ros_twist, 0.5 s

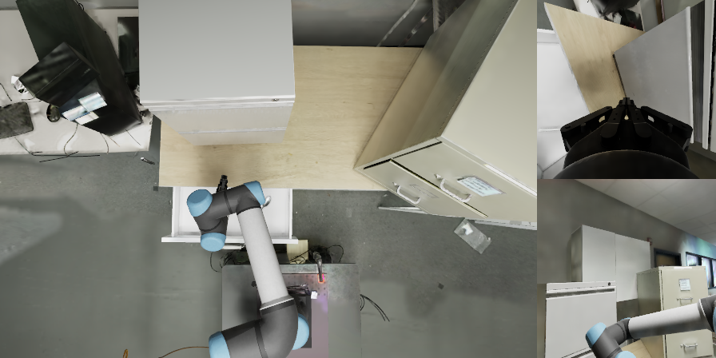R 547 252 235, 70 -3 -71, 69 -25 68, 1. Camera 473 91 1502, 6 0 -100, -1 -100 0

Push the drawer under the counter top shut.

twist: {linear: {x: -0.221, y: 0.081, z: -0.152}, angular: {x: 0.28, y: 0.18, z: -0.31}}
gripper: {position: 0.000}
